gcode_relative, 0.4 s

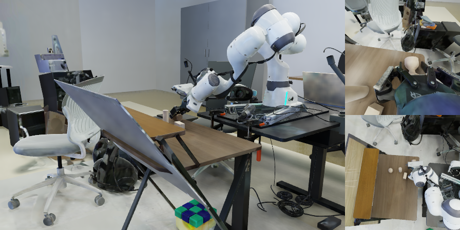R 497 -264 27, 17 -75 -64, -97 -23 1, 68. Camera 1327 1075 391, -50 -83 -22, -86 52 0

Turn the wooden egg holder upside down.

G91 G1 X0.0 Y0.0 Z0.0 A0.0 B0.0 C0.0 S9.1
